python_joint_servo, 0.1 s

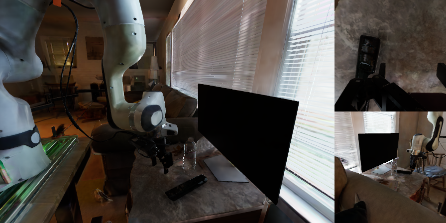R joints -16 37 8 -135 -61 173 22, 463 19 102, 8 -2 -100, -50 86 -5, 76. Camera 359 -484 509, 25 93 -27, 97 -26 1
arm.servo_j([-0.275, 0.642, 0.147, -2.352, -1.070, 3.020, 0.383])
arm.gripper.move(0.076)

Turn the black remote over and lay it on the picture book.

arm.servo_j([-0.378, 0.697, 0.187, -2.291, -0.988, 3.008, 0.323])
